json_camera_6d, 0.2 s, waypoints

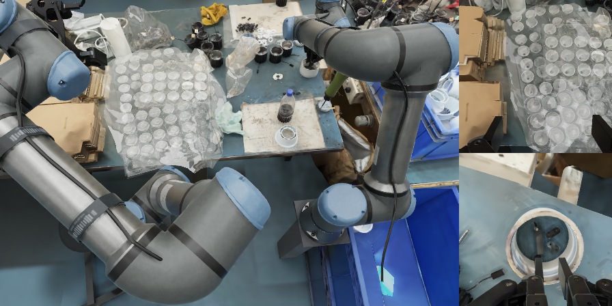R 361 -409 1210, 3 46 89, 41 80 -43, 18. L -383 -228 721, -3 -3 100, 100 -9 3, 88. Camera 961, -1 -46 -89
{"right": {"position": [0.361, -0.409, 1.210], "rotation": [0.910, -0.381, 0.163, 0.413, 0.802, -0.432], "gripper": 0.018}, "left": {"position": [-0.383, -0.228, 0.721], "rotation": [-0.090, -0.995, -0.034, 0.995, -0.091, 0.031], "gripper": 0.088}}

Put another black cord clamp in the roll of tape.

{"right": {"position": [0.325, -0.349, 1.182], "rotation": [0.925, -0.377, 0.038, 0.353, 0.820, -0.450], "gripper": 0.017}, "left": {"position": [-0.383, -0.228, 0.721], "rotation": [-0.090, -0.995, -0.034, 0.995, -0.091, 0.031], "gripper": 0.088}}
